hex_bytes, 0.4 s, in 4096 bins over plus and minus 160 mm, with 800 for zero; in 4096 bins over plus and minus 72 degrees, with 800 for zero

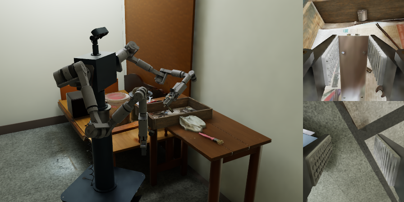R -39 748 1291, 2 100 -1, -2 -1 -100, 48. L 114 732 1951, -62 58 -53, -53 20 83, 31. Camera 846, 0 34 94, 100 0 0

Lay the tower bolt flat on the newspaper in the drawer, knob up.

7FC80C8068007FB50560B7FF7F47F38027F4D26BEB
